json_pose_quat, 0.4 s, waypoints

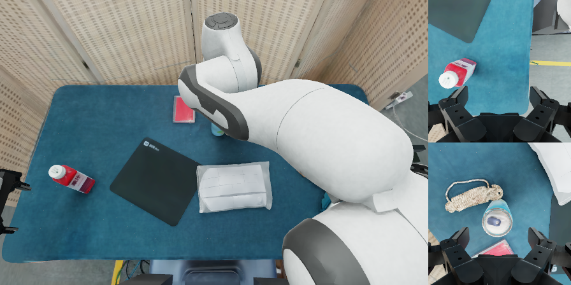R 631 -1 193, 0 -1 -100, -88 48 0, 80. L 270 460 298, 0 0 -100, -100 -1 0, 85. Camera 209 5 860, 40 1 -92, 3 -100 0
{"right": {"position": [0.631, -0.001, 0.193], "rotation": [0.001, 0.510, -0.860, 0.003], "gripper": 0.080}, "left": {"position": [0.270, 0.460, 0.298], "rotation": [0.000, 0.711, -0.703, 0.000], "gripper": 0.085}}

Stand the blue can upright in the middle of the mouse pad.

{"right": {"position": [0.632, -0.006, 0.125], "rotation": [-0.001, 0.509, -0.861, 0.003], "gripper": 0.081}}
